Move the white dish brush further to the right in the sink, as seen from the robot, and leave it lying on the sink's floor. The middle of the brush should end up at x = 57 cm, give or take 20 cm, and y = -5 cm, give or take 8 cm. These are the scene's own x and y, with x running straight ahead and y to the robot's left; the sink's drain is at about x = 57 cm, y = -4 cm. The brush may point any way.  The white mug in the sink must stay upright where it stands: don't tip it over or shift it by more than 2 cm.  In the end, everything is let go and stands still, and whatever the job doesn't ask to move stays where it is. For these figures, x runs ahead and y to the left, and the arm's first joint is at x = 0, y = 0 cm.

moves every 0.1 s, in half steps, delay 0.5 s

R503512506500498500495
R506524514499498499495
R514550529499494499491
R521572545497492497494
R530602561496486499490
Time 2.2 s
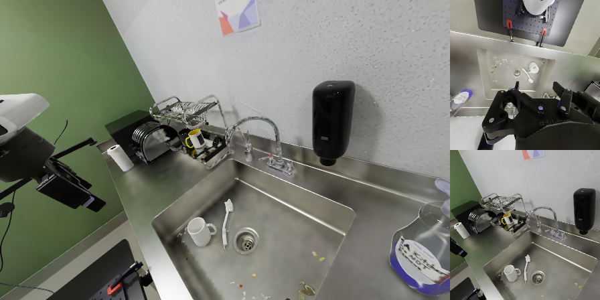C531 R419548309505598521425490565087e320489222

R536622572493484499495
R541636582490482499491
R545644586490482499495
R547646591490482499489
R548646592490482499494
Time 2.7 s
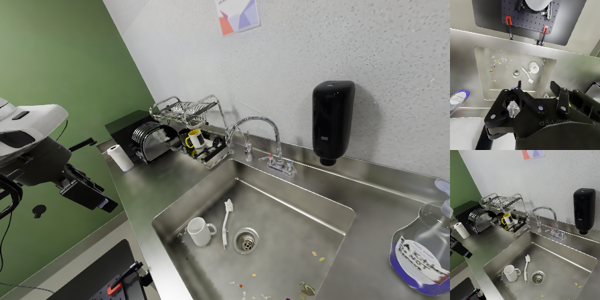C531 R420555313505598521424490564076e324485224

R550646593490482502490
R551644597490482502495
R557644600492482500491
R560646603492482500495
R561650601492482500491
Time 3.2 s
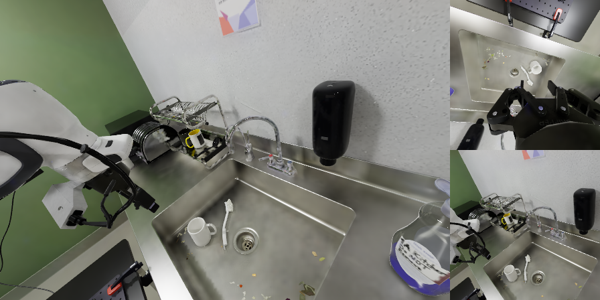C531 R426579327506598518418494557063e343471239

R563650603492482500495
R561652604493482499493
R560654606493480499500
R558656604494480497500
R557656603494480497500
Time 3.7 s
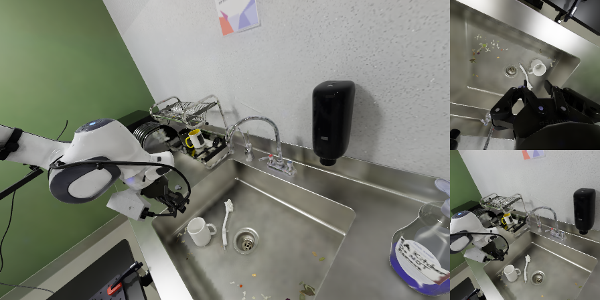C531 R433605342504599513412497548050e368466269

R555658599494482497500
R557658597494480497500
R554652592497484497500
R551646586498486496500
R545632575500490497500
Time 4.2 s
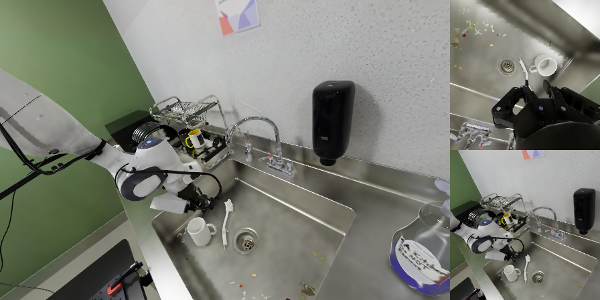C531 R441632358504600508407500538043e387480300

R540620565501492496500
R534598554503494497500
R530582544503494497500
R525558535
R521542528
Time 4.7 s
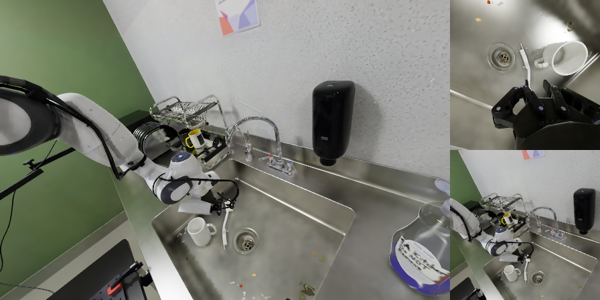C531 R447659372503600504405502530043e399502319

R518522522
R515508519
R512500517
R510498512
R509498511
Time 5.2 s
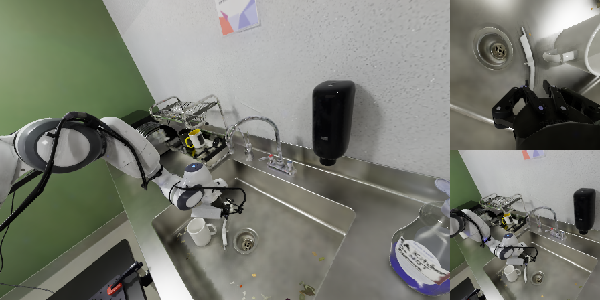C531 R450676378503600504404502529043e404519327

R507498510
R506498508
R504500504
hold
hold
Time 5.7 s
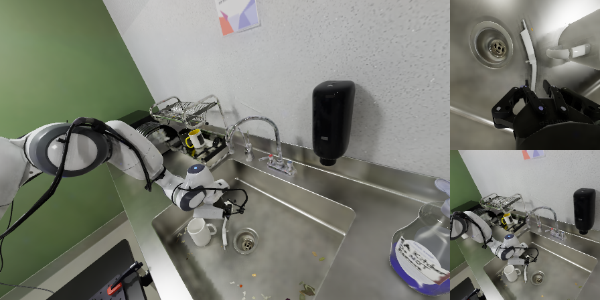C531 R452678379504600504404502528043e404522327

hold
hold
hold
hold
hold
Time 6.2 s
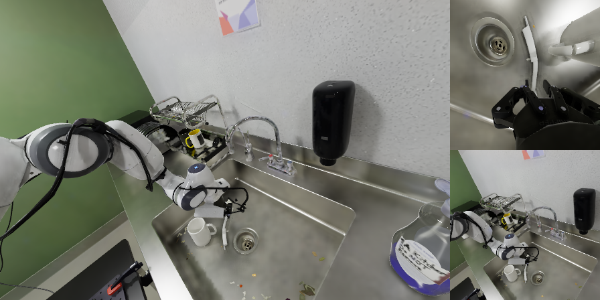C531 R452678380504600505404503527043e405522327

hold
R504502501
R506506503500502500500
R507512504
R506518503500504500500
R504522501
R504522501
R504520501
R504516501
R503514503
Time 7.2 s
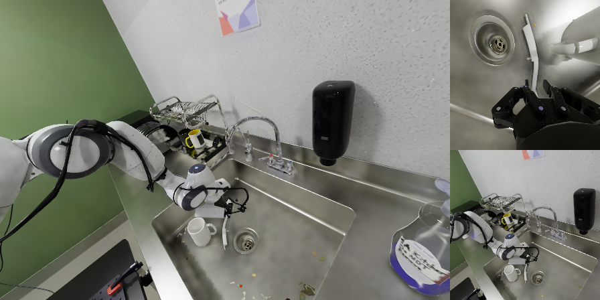C531 R453679381504600506404503527043e405523327

R501512501
R501510501
R501510501
R503510503
R503512503
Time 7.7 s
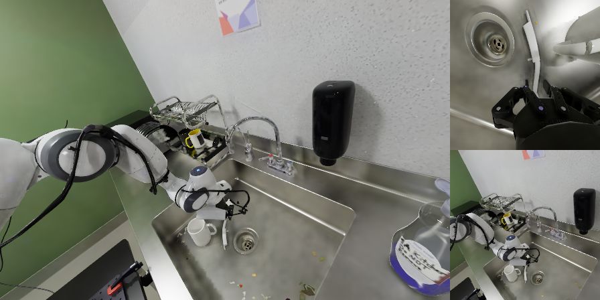C531 R453682381504600505404503527043e406526328

R503512503
R502512504
R500512503
R500514503
R500518503
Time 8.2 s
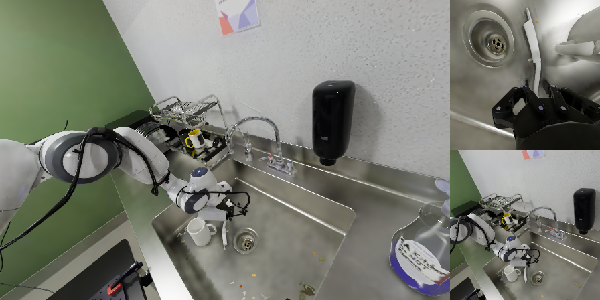C531 R453684381504600505404503527043e406527328

R500520503
R500522503
R500526503
R500500500500500500500
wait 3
R500496500
R500494500
R500492500500500500460
R500492500500500500460
R499490499500500500460
R497486494500500500470
R498486493500500500480
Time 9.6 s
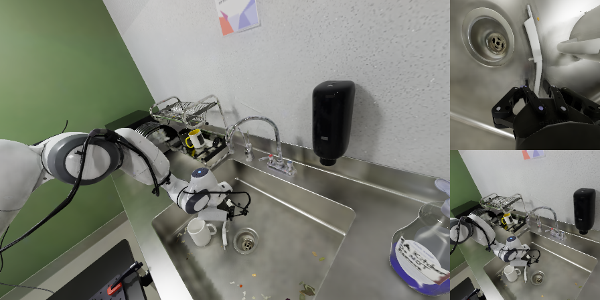C531 R454685381505600505404503527044e406528328

R497486492500500500488
R498474490499500501489
R498462487499500501489
R498418484
R497380480
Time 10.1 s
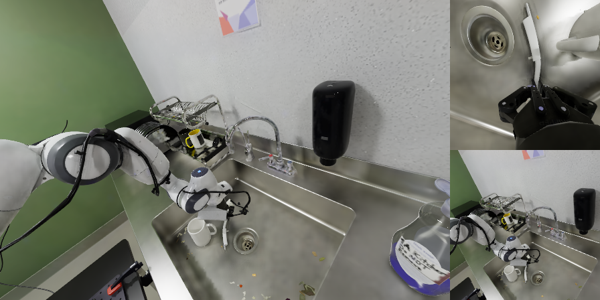C531 R454684382505600506404503527012e406528328

R492342476
R486322471494500503490
R481360465493500504490
R476380461493502504490
R473400461493502504490
R476432464492502503490
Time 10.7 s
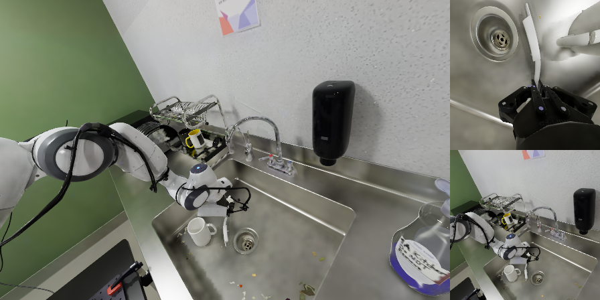C531 R456677383506599508404504527011e406523326

R478454468493500502490
R481472471493502502490
R482484475493502502490
R484486476493502502490
R487486479493502502490
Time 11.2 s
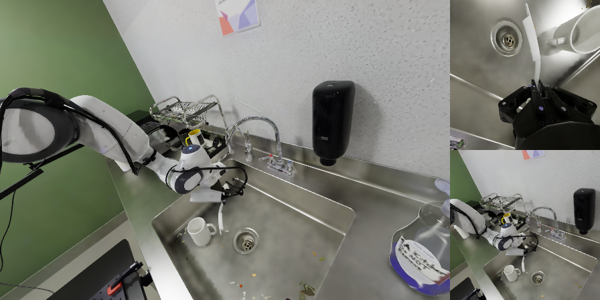C531 R457655383505599509404503527011e402506320

R488484483
R491484489
R494490495
R497496497
hold
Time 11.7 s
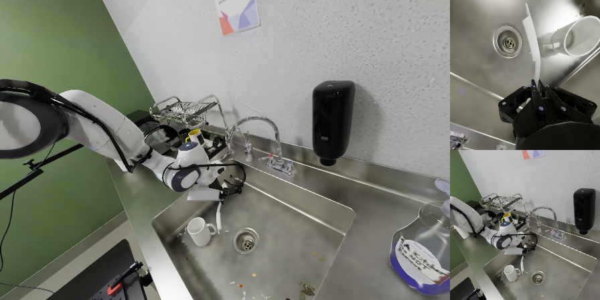C531 R455652381505600507404503526011e400502319

R501504501
R503504503
R503504503
R503504503
R503504503
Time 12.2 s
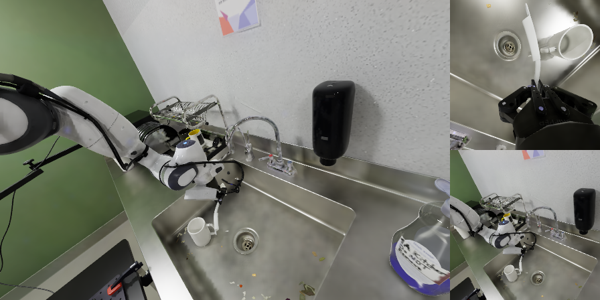C531 R454649379504600505404503527011e398500318

R503504503
R503504503
R503504503
R503504503
R503504503
R503504503
R503504503
R503504503
R504502504
R504502504
R503500503
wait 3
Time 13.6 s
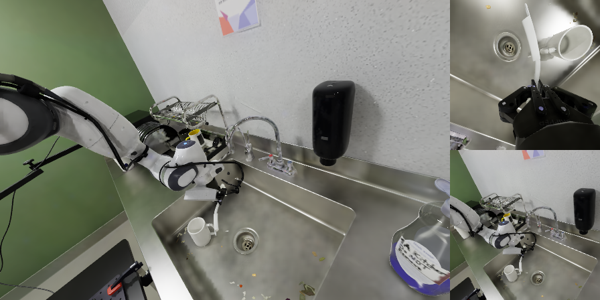C531 R454650379504600505404503527011e399500318

R510502490503502500490
R516504480501504499490
R531520461501508499490
R541534448501512499490
R535534454503510500490
R535544451503510500490
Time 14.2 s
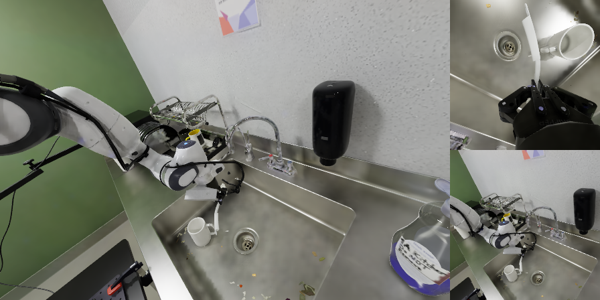C531 R454650379504600505404503527011e399501318

R534550452503510500490
R535556454503510500490
R538562454504510501490
R541568456504510501490
R537564466504508501490
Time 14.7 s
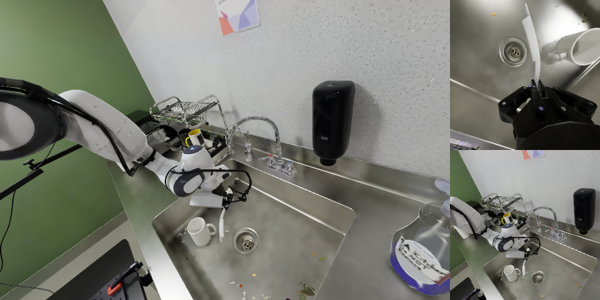C531 R461654372505600504406503533011e403503317

R536566471506506500490
R532568475506504500490
R524566484
R519562488
R513550498
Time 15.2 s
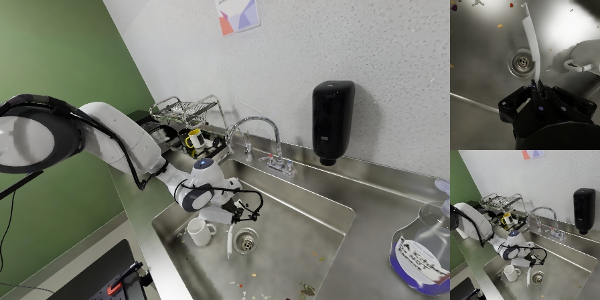C531 R468664360505600502409504541011e410509316

R507538507
R503526511
R502520513
R502514510
R502510510
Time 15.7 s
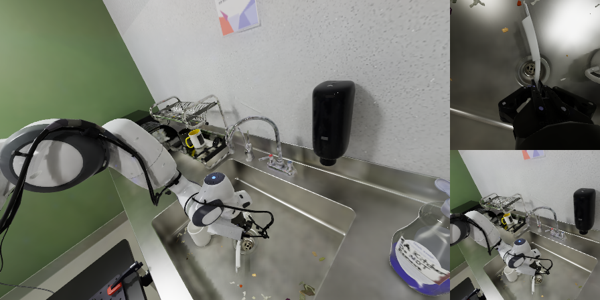C531 R474676353506600502410504544011e417518315

R502506507504498501533
R499504507504498501533
R499502507504498501532
R497502506504498501522
R497502506504498501512
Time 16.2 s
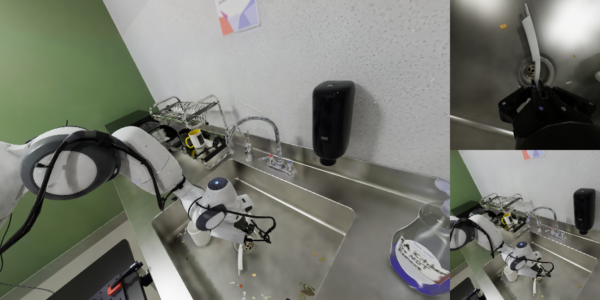C531 R475681353506600502410504544011e419523315

R496502504
R497488503
R499472501
R497440497501500499515
R494406497500500500515
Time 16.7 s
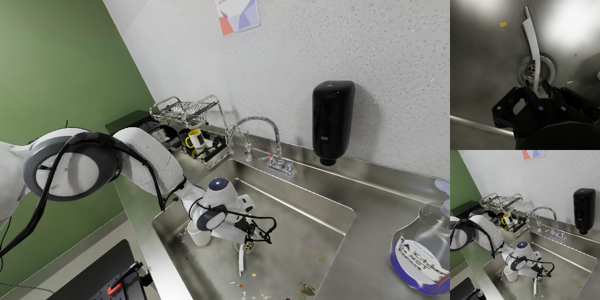C531 R475682354506600503410504544043e419524315

R488370492500500500528
R480348484497500503518
R471346475496500504529
R468352470495500506520
R465376467493498504511
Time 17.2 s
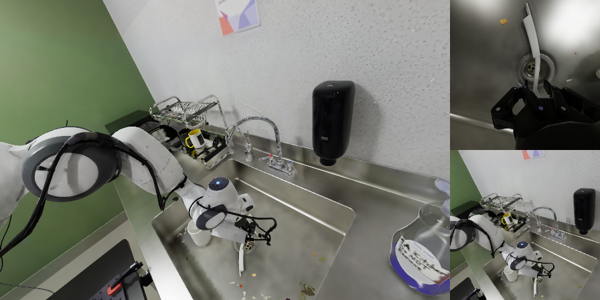C531 R476680355506600505410503544051e419522315

R465398467493498504500
R466432469492498503500
R469460471493500502500
R475478474493500502500
R478486477493500502500
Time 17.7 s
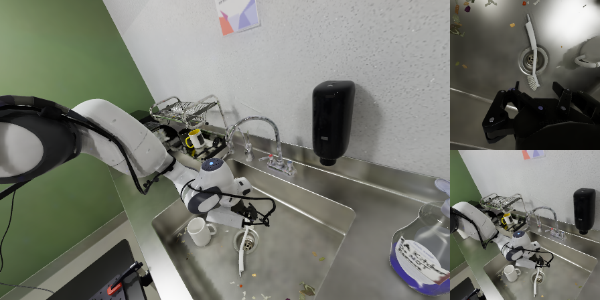C531 R478657357507599508410503544087e414507310

R482488478493500502500
R484486479493500502500
R485486483
R488486489
R494490495
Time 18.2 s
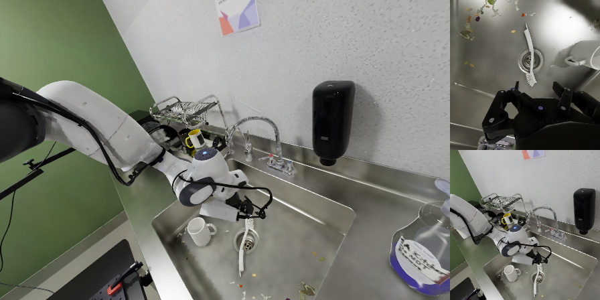C531 R476648356506600508410502544087e409498307

R498494496
hold
R503504500
R501506501
R503504503
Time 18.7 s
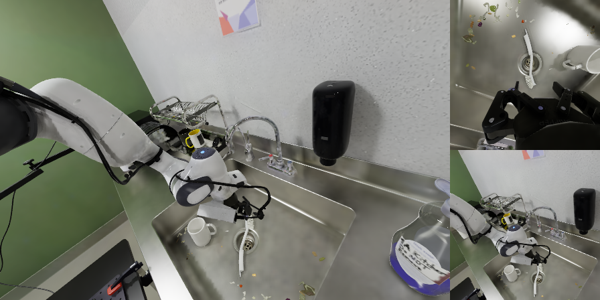C531 R474647353505600505410502543087e408497307

R503504503
R503504503
R503504503
R503504503
R503504503
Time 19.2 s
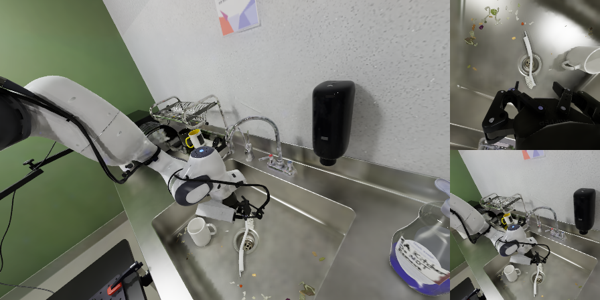C531 R473646353505600504410503544087e407496307

R503504503
R503504503
R503504503
R503504503
R503504503
R504502504
R504502504
R503500503
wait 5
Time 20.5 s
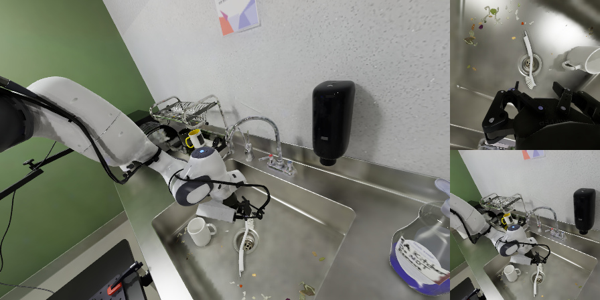C531 R473647353505600504410503544087e407496307

hold
hold
hold
hold
hold
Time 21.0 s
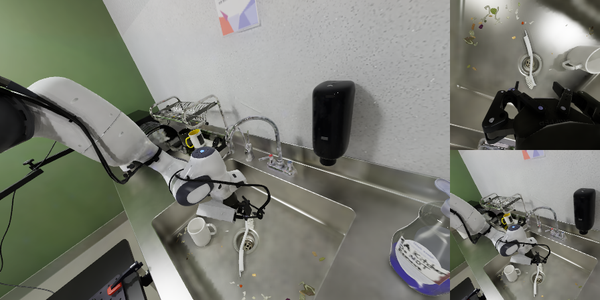C531 R474647353505600504410503544087e407496307

hold
hold
hold
hold
hold
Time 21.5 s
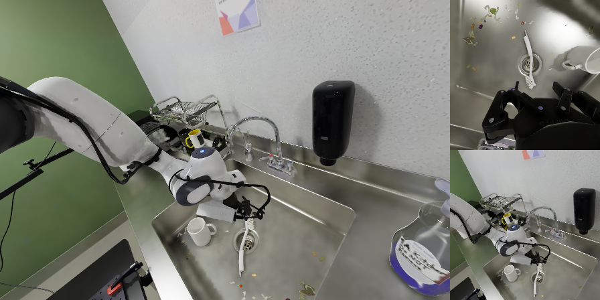C531 R474647353505600504410503544087e408496307

done
